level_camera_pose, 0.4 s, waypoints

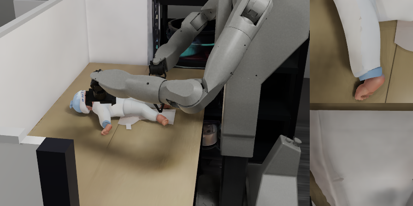R 31 961 1985, 10 99 -1, -11 0 -99, 89. L -244 853 1787, -4 81 59, 100 0 7, 89. Base. Camera 1010, 0 43 90, 100 0 0
R508740746510599499489500401089 L439713697496581559600500507089 B500500500

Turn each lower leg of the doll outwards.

R507717746510599499488500401090 L439713697496581559600500507090
